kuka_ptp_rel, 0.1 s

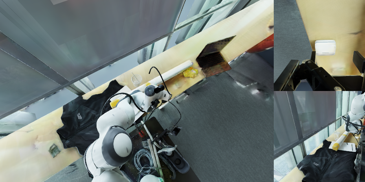R joints 16 71 -49 -110 61 161 32, 448 -444 76, -7 -48 -87, 99 -13 -1, 70. Camera 336 -93 986, 27 -18 -94, -51 -86 2

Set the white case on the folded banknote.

PTP_REL {A1 -0.59, A2 -0.13, A3 0.18, A4 0.08, A5 0.12, A6 0.13, A7 -0.35}
